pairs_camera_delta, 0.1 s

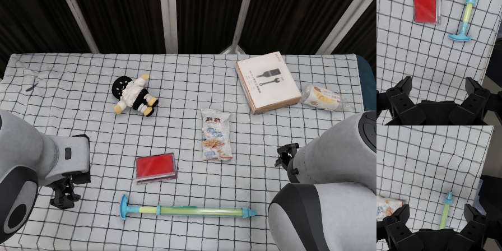R 226 135 595, -2 38 92, 17 91 -37, 85. L -270 126 614, -2 37 93, 17 92 -36, 85. Camera 823, 1 -38 -93

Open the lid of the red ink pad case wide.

R: position x=+0 y=+0 z=+0 grip=-1 | L: position x=+2 y=+0 z=+1 rotation rx=-0.3 ry=+0.2 rz=-0.2 grip=+1
